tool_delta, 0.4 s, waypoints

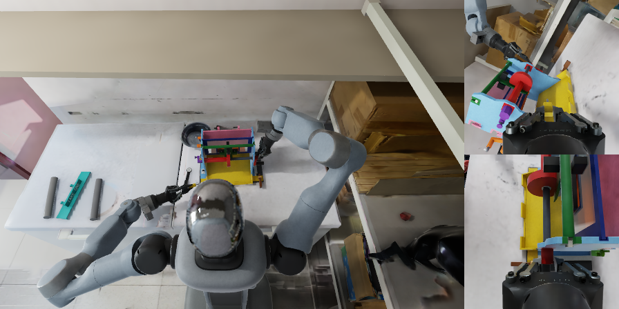R 123 1002 664, -26 97 1, -4 -2 100, 22. L -212 1073 537, 88 10 47, 13 89 -44, 16. Camera 1177, -1 83 56, 100 1 0

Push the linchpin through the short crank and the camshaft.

R500500500500500500478 L488473516484518541484
